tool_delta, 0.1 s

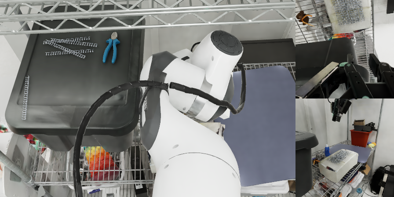R 29 793 458, -29 95 10, -19 4 -98, 32. Camera 1150, -5 84 54, 100 6 0

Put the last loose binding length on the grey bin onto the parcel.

R406504516505498526500
